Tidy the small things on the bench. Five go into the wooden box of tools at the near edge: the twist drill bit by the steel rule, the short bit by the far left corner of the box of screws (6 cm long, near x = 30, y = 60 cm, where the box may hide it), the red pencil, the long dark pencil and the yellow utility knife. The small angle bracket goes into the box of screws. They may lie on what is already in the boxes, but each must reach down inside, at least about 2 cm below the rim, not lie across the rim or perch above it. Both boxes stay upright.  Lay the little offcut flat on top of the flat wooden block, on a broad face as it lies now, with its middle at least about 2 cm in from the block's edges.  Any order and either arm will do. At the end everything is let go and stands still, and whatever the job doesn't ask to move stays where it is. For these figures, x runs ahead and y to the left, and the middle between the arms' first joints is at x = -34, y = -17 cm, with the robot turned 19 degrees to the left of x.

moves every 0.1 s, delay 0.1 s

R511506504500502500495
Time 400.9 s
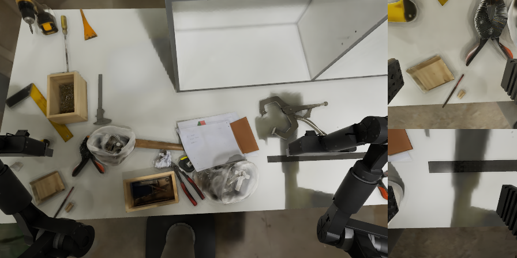C575 R595672277500600499600500503080e609660218 L384669274503600500600497501080e410655219

R523511507500504500495 L498500501
R537519510500506500488 L498500501
R548524513500508500489
R554527513499510500485
R555528514499510500488
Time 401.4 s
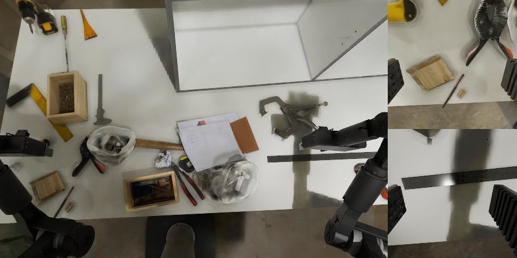C575 R612682283500600500600500493064e615660215 L384669274503600500600497501080e410655219

R555528515500509499485
R555529515500509500488
R554529514499510500485
R554529514499510500487
R549525514500509500487
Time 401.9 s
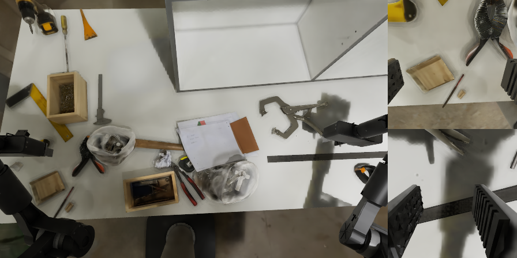C575 R641698293500600500597500475038e624657215 L384669274503600500600497501080e410655219

R544521512500508501490
R537515511500506501500
R532511509499506500500
R525507508500505500500
R520504507500504500500
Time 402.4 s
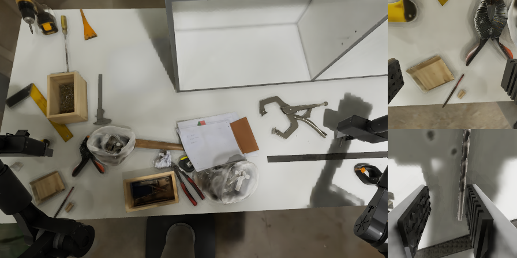C575 R661709299500600500593500464028e630650220 L384669274503600500600497501080e410655219

R511502503
R503498501
hold
hold
hold
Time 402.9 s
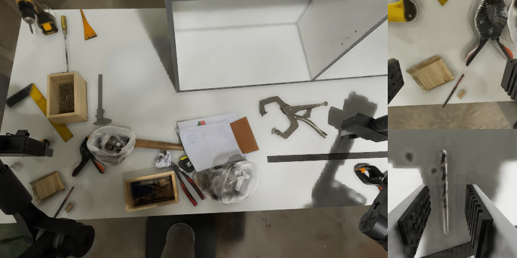C575 R665710301501600500592499461028e632647222 L384669274503600500600497501080e410655219

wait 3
R499501499
R498501499
R498501499
R499501498
R499502498
R498502499
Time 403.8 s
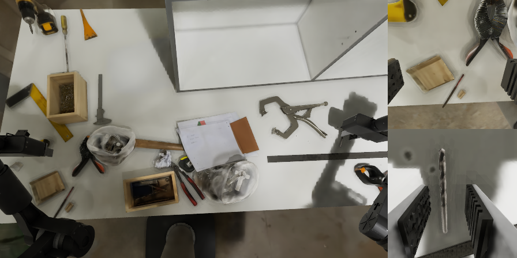C575 R665710300501600500592499461028e632647222 L384669274503600500600497501080e410655219

R498501499
R498502499
R499503499
R499502499
R499502499500501500500
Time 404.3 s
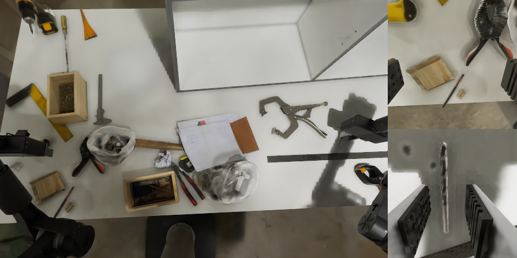C575 R665711300501600499592499461028e631648221 L384669274503600500600497501080e410655219

R499501499
R499501499
R500502500
R500502500
R499502500
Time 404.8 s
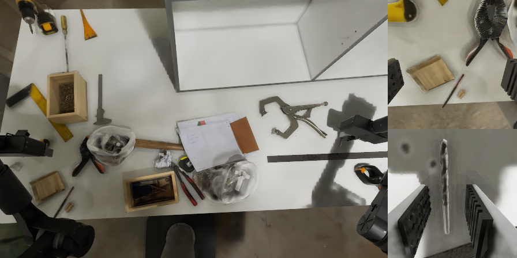C575 R664711300501600500592499461028e631649221 L384669274503600500600497501080e410655219

R499502500
R499502500
R500502500
R500502500
R500503499
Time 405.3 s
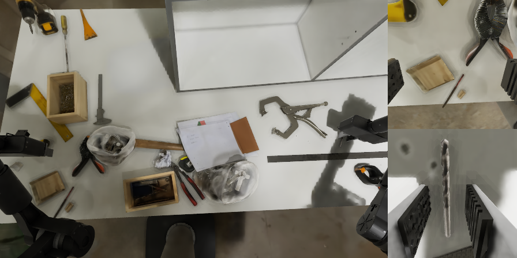C575 R664712300501600500592499461028e631649221 L384669274503600500600497501080e410655219

R500503499
R500502500
R500502500
R499502500
R499502500
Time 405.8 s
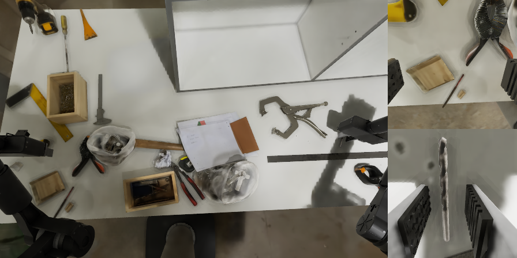C575 R664713300501600500592499460028e631649221 L384669274503600500600497501080e410655219

R500502500
R500502500
R500502500
R500500500
R500500500
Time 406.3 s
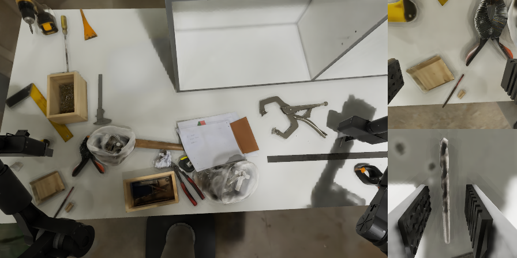C575 R664714300501600500592499461028e631649221 L384669274503600500600497501080e410655219

R500500499
R500499499
hold
R500500499500500500473
R500500500500500500473
R500500500500500500490
hold
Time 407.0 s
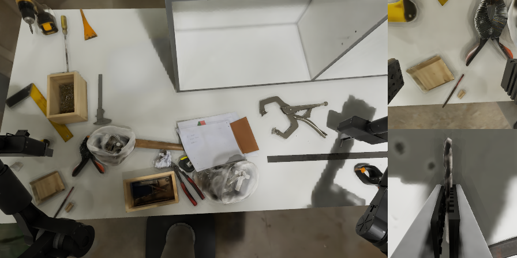C575 R664714300501600500592499461004e631649221 L384669274503600500600497501080e410655219

hold
hold
R500485500
R500470500
R500481501
R501495501
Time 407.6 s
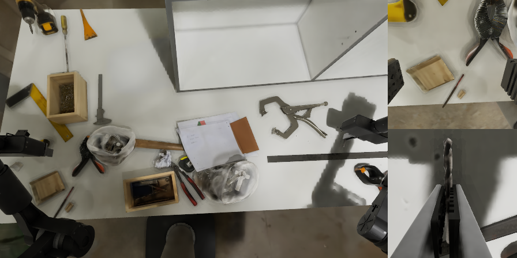C575 R664706300501600500592499461004e631649221 L384669274503600500600497501080e410655219

hold
hold
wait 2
R489494498
R478488495500501500497
R464482491500502500497
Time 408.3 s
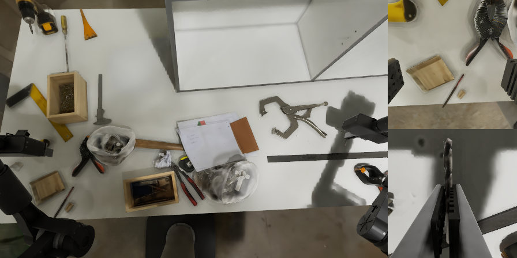C575 R661704298501600500592499460004e630650220 L384669274503600500600497501080e410655219

R453477487501503499497
R446475487501502499497
R443474486501502500497
R442473486501502500497
R443473487501502499497
